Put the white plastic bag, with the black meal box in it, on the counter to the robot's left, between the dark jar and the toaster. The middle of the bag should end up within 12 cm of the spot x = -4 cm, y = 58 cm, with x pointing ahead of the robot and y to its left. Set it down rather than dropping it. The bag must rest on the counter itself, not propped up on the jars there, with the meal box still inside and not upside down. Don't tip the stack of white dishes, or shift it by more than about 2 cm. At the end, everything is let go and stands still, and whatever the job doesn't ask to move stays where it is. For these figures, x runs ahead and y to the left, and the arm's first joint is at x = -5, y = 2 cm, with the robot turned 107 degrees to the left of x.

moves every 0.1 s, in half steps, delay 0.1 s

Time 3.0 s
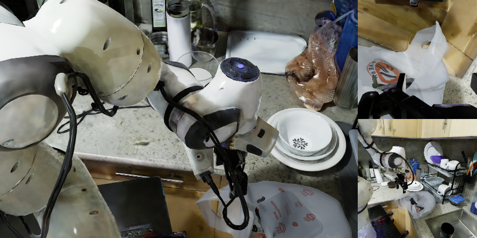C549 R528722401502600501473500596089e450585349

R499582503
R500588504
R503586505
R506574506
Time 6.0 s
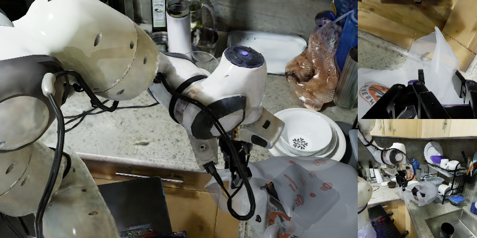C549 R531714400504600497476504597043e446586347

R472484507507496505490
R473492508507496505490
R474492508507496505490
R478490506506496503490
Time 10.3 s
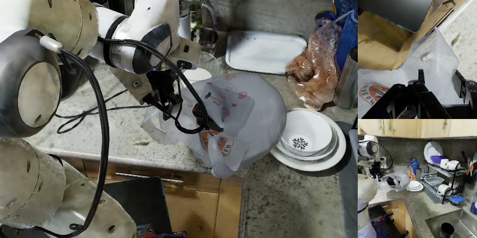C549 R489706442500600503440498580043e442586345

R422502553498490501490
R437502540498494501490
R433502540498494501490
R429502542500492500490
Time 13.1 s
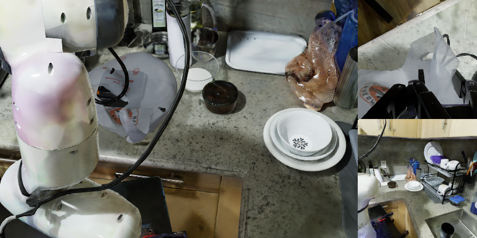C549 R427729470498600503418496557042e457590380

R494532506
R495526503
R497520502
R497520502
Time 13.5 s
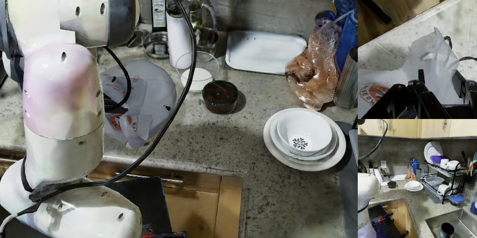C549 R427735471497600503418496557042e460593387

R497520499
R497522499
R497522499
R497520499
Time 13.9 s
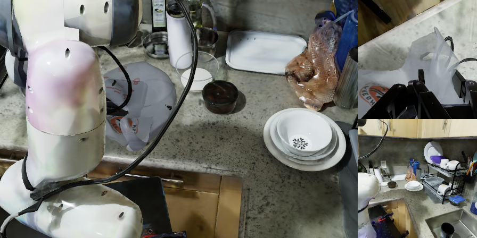C549 R427738471497600503418496557042e460594389

R496514500
R496508500
R496504500
R497504499
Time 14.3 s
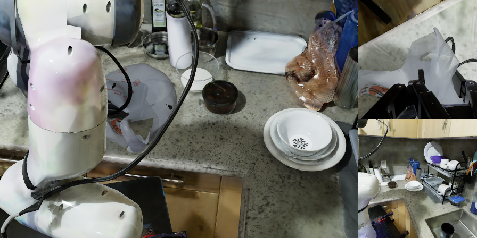C549 R427739471497600503418496558042e461595390

R497504499
R496502497
hold
hold
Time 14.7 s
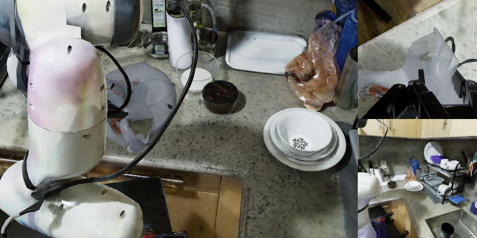C549 R426739471498600503418497558042e460595390

hold
hold
hold
R502500499500498500540
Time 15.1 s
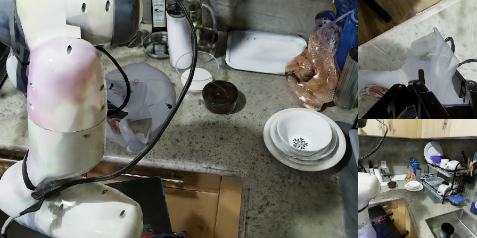C549 R426739471498600504418497558042e460595390

R501500497500498500540
R501500497500498500540
R501500497500500500539
R501500497500500500530
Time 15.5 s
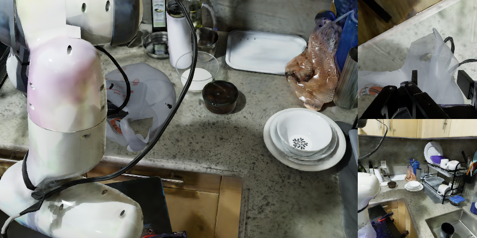C549 R426739471498600504418497557068e460595390

R501500497500500500521
R501500497500500500512
hold
hold
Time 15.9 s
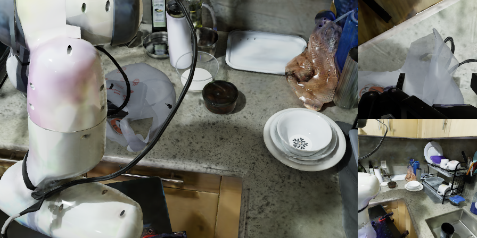C549 R426739471498600504418497557089e460595390

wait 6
R503468498
R503436496
R504390491
R510358481
R514340472
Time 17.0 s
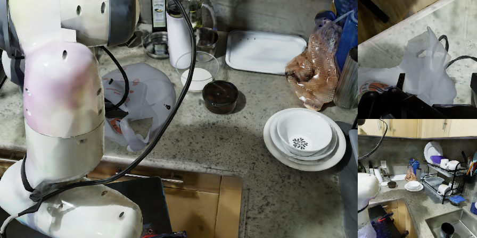C549 R425730472496600504419494558089e457592382

R516336463499496494500
R513382465500496496500
R508428470
R505470476
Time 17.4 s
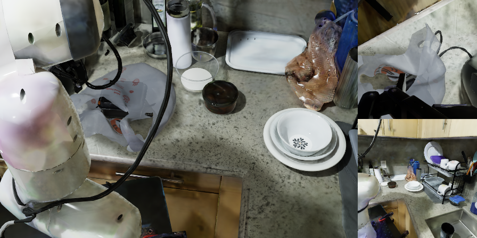C549 R427710470499600506418496558089e449587366

R501496481494498501500
R497504486493498504500
R494502490493498504500
R495500496496498505500
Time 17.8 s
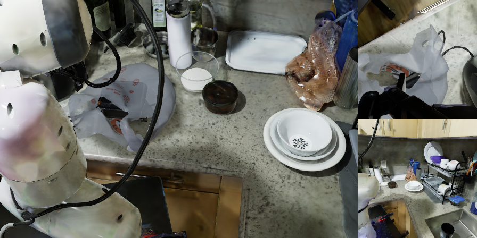C549 R428710468499600505418497557089e447586362

R496498500
R497496502
R497496502
R497496504
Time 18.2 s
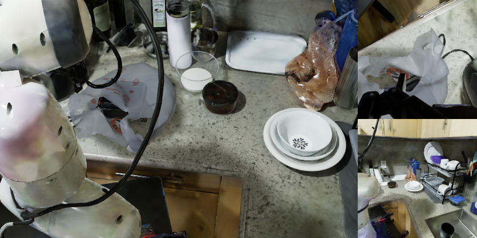C549 R427710467498600504418496557089e447586363

R497496504
R499496503
hold
hold
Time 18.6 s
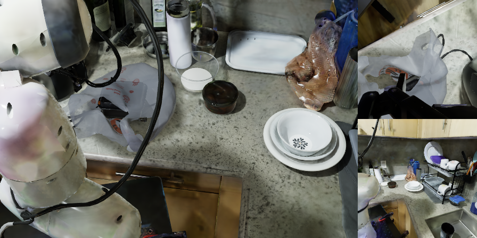C549 R427709467498600504418496557089e447586363

hold
hold
hold
hold
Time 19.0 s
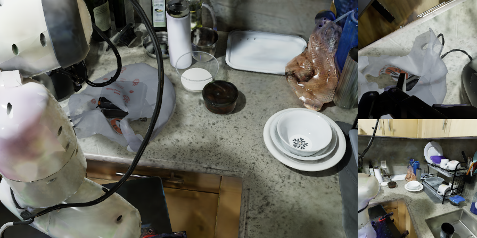C549 R427709467498600504418496557089e447586363

hold
hold
hold
hold
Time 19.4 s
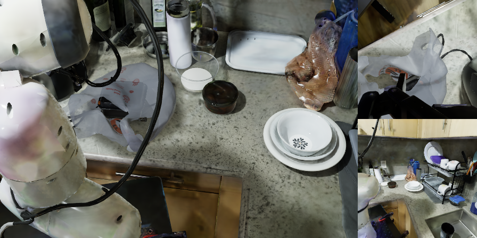C549 R427709467498600504418496557089e447586363

hold
hold
hold
hold
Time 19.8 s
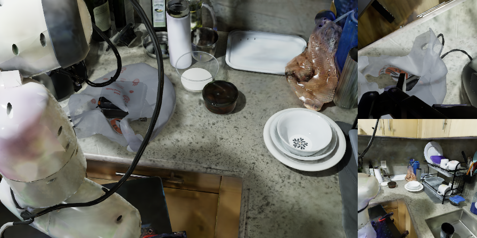C549 R427709467498600504418496557089e447586363

done
